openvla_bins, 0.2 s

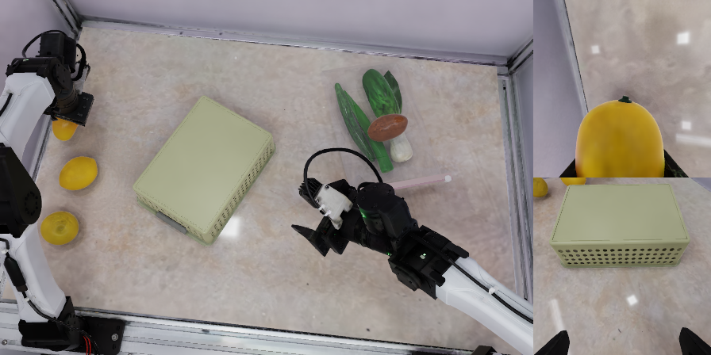R 81 61 777, -69 -21 69, 53 -80 28, 83. L -460 -152 964, -31 14 94, 92 29 27, 52. Camera 920, 1 -32 -95

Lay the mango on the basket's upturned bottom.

128 128 128 128 128 128 220 139 123 96 129 128 132 130
